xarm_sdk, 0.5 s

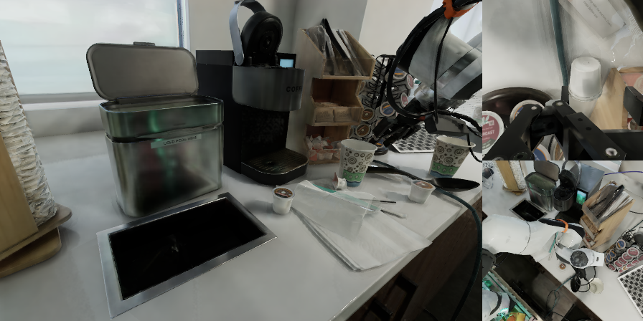R 588 -286 80, 52 -4 -85, 29 95 13, 59. Camera 275 482 315, 74 -54 -41, -57 -82 4
arm.set_servo_cartesian([587.7, -286.4, 80.2, 171.5, 30.4, 158.6])
arm.set_gripper_position(574)

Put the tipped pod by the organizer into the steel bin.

arm.set_servo_cartesian([601.7, -289.1, 65.7, 171.8, 31.0, 159.9])
arm.set_gripper_position(581)
